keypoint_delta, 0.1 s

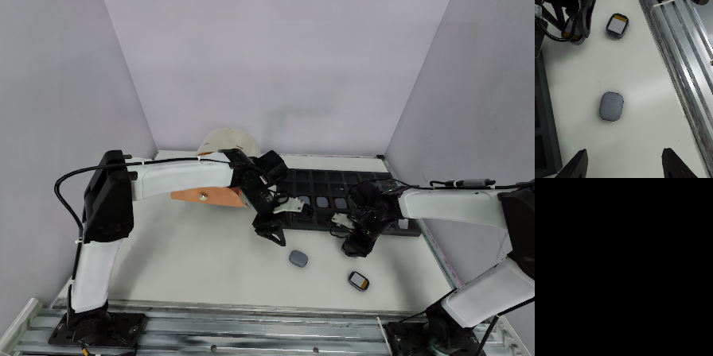R 271 628 401, -15 98 10, -59 -1 -81, 45. L 56 526 380, 52 82 -22, -34 -4 -94, 64. Camera 672, 1 66 75, 100 -2 0

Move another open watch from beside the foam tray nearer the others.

R462488484502501493504501504 L466451506525488501517486513
